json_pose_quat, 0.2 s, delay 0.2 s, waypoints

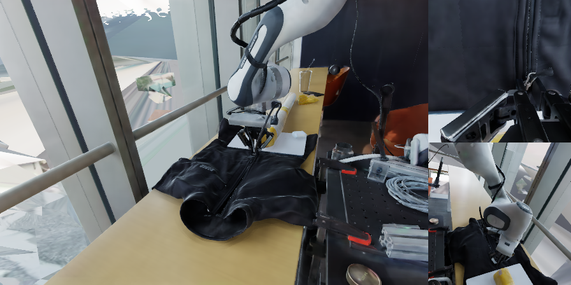R 586 -125 23, 0 1 -100, 100 4 0, 14. Camera 357 552 408, 47 -78 -42, -87 -48 -9
{"arm": {"position": [0.586, -0.125, 0.023], "rotation": [0.002, -0.693, -0.721, -0.003], "gripper": 0.014}}

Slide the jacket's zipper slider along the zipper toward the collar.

{"arm": {"position": [0.583, -0.062, 0.025], "rotation": [0.000, -0.692, -0.722, 0.000], "gripper": 0.000}}
